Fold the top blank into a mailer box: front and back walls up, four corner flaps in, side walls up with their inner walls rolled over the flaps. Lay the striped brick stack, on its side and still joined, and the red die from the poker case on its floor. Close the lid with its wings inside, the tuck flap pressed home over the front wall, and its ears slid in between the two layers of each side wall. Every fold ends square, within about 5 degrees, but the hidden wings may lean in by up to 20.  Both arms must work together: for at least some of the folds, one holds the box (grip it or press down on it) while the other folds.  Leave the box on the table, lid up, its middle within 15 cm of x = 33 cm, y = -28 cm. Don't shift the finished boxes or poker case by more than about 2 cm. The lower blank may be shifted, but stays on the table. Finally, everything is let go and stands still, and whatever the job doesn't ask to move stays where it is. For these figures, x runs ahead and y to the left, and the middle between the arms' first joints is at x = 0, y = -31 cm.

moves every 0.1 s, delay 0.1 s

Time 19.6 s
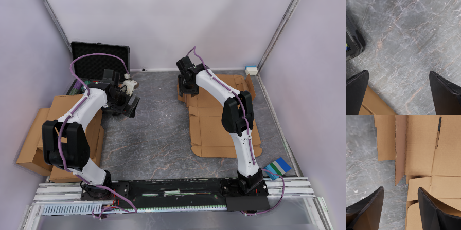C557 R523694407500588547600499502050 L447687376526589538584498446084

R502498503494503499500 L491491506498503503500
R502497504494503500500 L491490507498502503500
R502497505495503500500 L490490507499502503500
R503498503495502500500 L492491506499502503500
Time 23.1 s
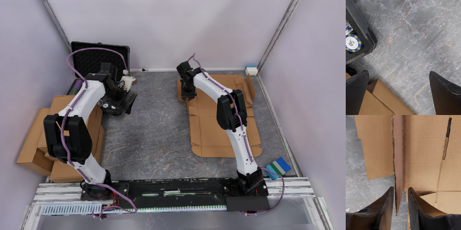C557 R524708410501591540600500498019 L443684379523591534583500444084

R502508498498500499490
R501508498498500499493
R501508498498500499495
R501507498
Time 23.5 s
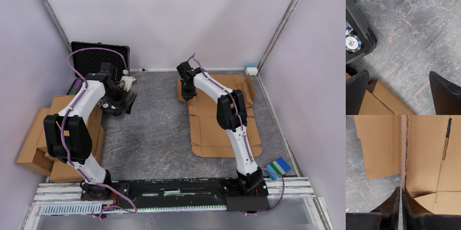C557 R525708410501591540600500498004 L443684379523591534583500444084

R501507498
R501507498
R501507498
R504494498
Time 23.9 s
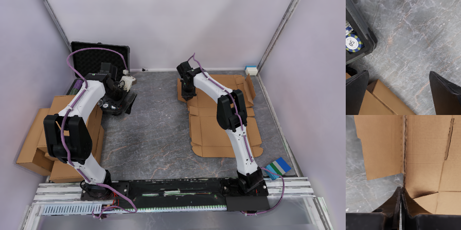C557 R525708410501591540600500498001 L443684379523591534583500444084

R506481498
R497475487499494499500
R487471477499488500500
R481473470499484500500
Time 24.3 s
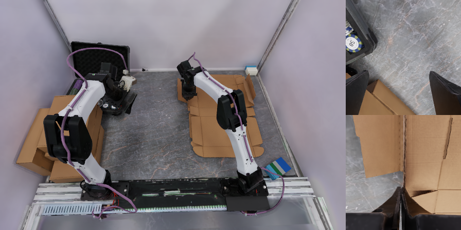C557 R525707410502592539600499499001 L443684379523591534583500444084

R475466463500481501500
R467458460502477503500
R466458463502478504500
R465461464503478504500
